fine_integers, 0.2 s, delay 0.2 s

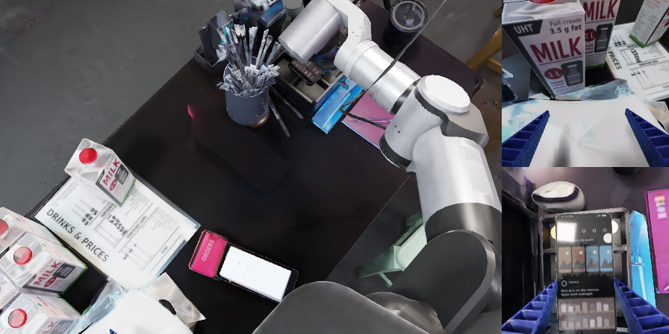R 450 -566 102, 14 -43 -89, -99 -3 -14, 74. L 343 214 112, 79 -14 -59, -15 -99 3, 103. Camera 156 -31 1038, 22 -23 -95, -73 -69 0
45017,-56601,10191,20246,-20368,6107,7414,34300,21368,11172,27151,-1878,13717,10340

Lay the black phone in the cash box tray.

45453,-56665,8960,20245,-20298,6112,3299,34300,21368,11172,27151,-1878,13717,10340
